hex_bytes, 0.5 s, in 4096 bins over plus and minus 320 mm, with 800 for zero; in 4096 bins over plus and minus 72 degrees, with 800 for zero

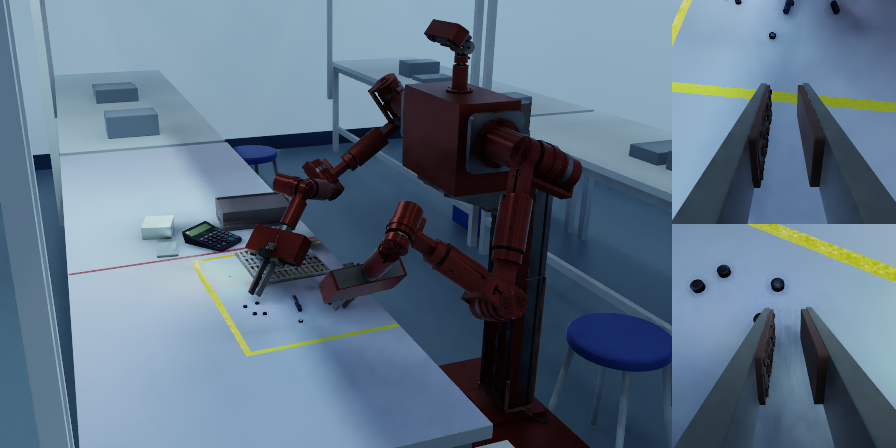R -204 813 1736, -40 70 -59, -81 2 58, 15. L 10 722 1473, -34 71 62, 88 0 47, 15. Camera 839, 0 34 94, 100 0 0

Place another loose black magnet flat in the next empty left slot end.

82A79C8407F67F67F3D83800800800800800800D75
